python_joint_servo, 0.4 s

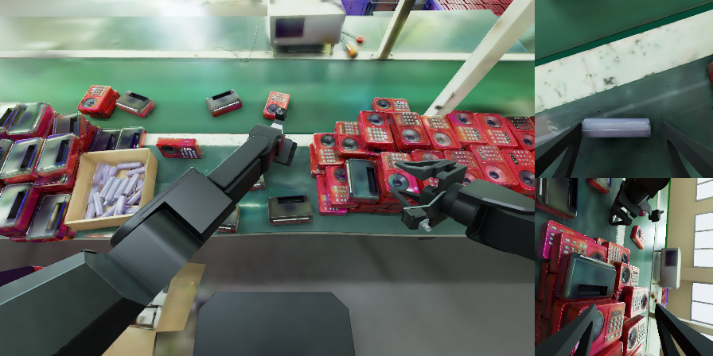R joints -7 68 47 -119 22 7 14, 453 -237 198, 72 48 -50, 52 10 85, 57. L joints 32 1 -42 56 23 16 -55, 640 1 25, 41 -15 -90, -33 -95 1, 77. Torso joints 36. Base. Camera 218 24 605, 50 0 -86, 0 -100 0
right.servo_j([-0.118, 1.183, 0.814, -2.070, 0.387, 0.119, 0.243])
right.gripper.move(0.057)
left.servo_j([0.561, 0.021, -0.737, 0.969, 0.402, 0.272, -0.963])
left.gripper.move(0.077)
torso.move(0.036)
base.move(0.000, 0.000, 0.000)

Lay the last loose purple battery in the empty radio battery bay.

right.gripper.move(0.058)
left.servo_j([0.561, 0.014, -0.737, 0.969, 0.402, 0.275, -0.960])
left.gripper.move(0.078)
